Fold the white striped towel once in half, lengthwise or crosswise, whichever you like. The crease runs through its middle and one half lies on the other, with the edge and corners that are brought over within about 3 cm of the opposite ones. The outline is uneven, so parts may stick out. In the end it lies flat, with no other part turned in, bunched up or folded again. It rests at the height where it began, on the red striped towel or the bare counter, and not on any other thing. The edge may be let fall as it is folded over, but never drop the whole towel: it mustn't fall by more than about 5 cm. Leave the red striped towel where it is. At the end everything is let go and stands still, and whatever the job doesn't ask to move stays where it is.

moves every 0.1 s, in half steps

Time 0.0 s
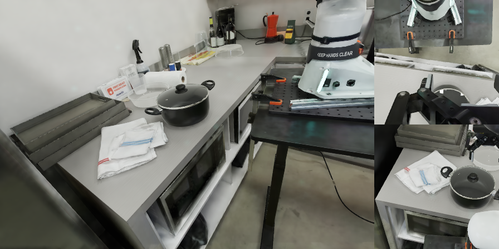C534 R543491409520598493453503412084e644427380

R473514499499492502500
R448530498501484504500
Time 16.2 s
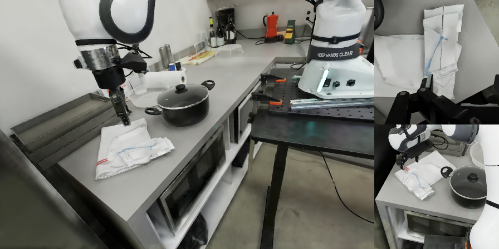C534 R441570369500600500533500406083e541445397

R513488500
R506494500
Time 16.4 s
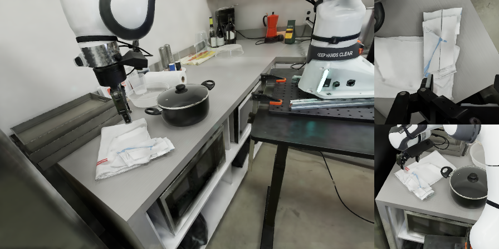C534 R442569369500600500534500406083e542444397

hold
hold
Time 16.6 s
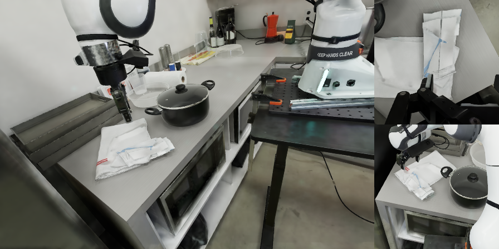C534 R443568369500600500535499406083e542443397

R496504499
R494504498
R494504498
R494504498
R494504500
R494504498
R494504498
R494504500
R494502498
R494502500
R494502500
R494502500
R494502500
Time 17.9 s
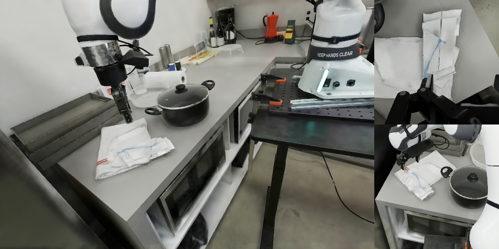C534 R443568369501600499535499406083e542443397

R496500499
R496500499
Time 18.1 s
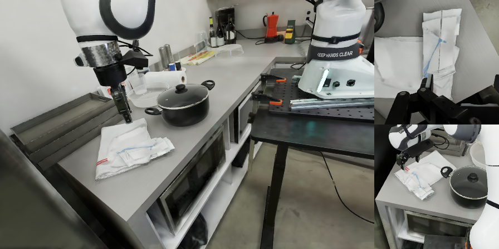C534 R443569368500600499535499406083e542443397

hold
hold
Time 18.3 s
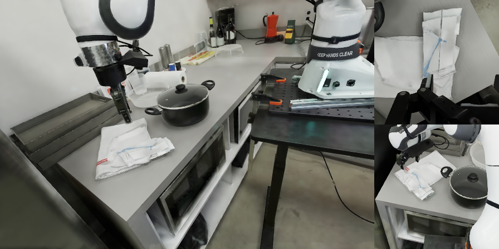C534 R443568368500600499535499406083e542444397

hold
hold
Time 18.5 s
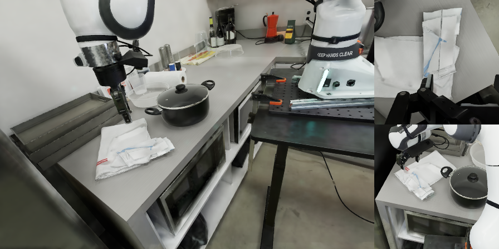C534 R442568368500600499535499406083e542444397

done
